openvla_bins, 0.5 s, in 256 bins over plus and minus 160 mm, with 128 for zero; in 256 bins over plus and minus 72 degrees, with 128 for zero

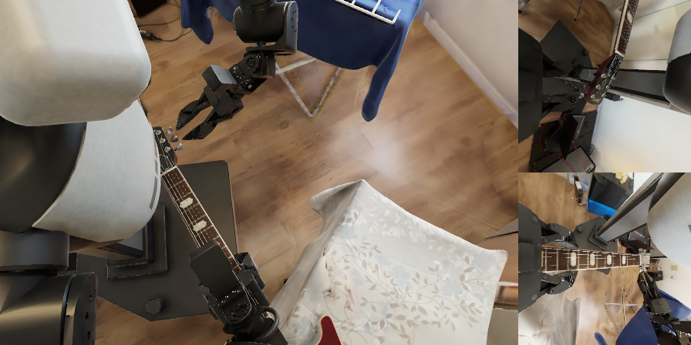R -70 186 697, -27 -13 95, 84 -53 16, 51. L -186 -100 868, -76 52 38, -53 -84 10, 24. Camera 749, 0 -31 -95

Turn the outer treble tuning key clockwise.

128 128 128 128 128 128 29 127 126 130 138 122 130 66
